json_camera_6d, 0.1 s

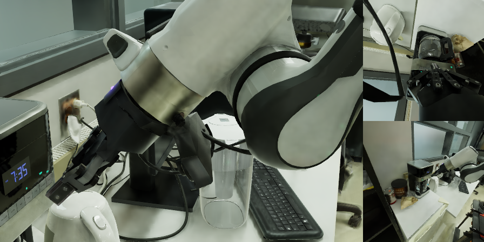R -149 86 567, -68 68 29, -2 38 -93, 0. Camera 543, 0 -94 -34
{"arm": {"position": [-0.149, 0.086, 0.567], "rotation": [0.735, 0.633, 0.244, -0.018, 0.377, -0.926], "gripper": 0.000}}

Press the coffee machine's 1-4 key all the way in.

{"arm": {"position": [-0.162, 0.085, 0.571], "rotation": [0.721, 0.645, 0.254, -0.019, 0.384, -0.923], "gripper": 0.000}}
